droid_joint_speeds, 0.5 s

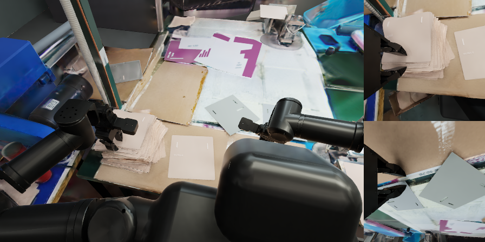R joints -93 -30 107 -100 -72 73 -22, 549 -163 15, 56 -15 -81, 78 -21 58, 28. L joints 64 75 59 -125 -10 21 -79, 325 462 72, 9 0 -100, -100 1 -9, 36. Camera -64 100 802, 61 13 -78, 21 -98 0

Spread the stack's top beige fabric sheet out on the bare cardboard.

[-0.05, 0.04, 0.09, 0.07, 0.03, -0.10, 0.07, 0.70, 0.00, 0.00, 0.00, 0.01, 0.00, -0.01, 0.00, 0.62]
